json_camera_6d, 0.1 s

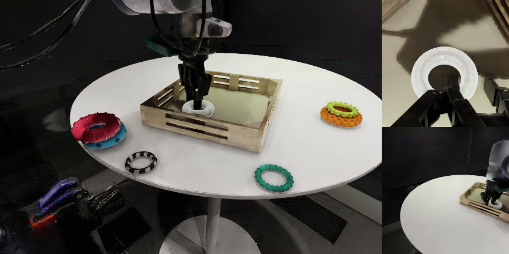R 6 -70 627, 0 86 51, -46 -45 77, 37. Camera 288, -2 -85 -52
{"arm": {"position": [0.006, -0.070, 0.627], "rotation": [-0.887, 0.234, -0.398, -0.461, -0.448, 0.766], "gripper": 0.037}}

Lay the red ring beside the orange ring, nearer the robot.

{"arm": {"position": [0.003, -0.105, 0.599], "rotation": [-0.888, 0.248, -0.388, -0.461, -0.454, 0.763], "gripper": 0.036}}
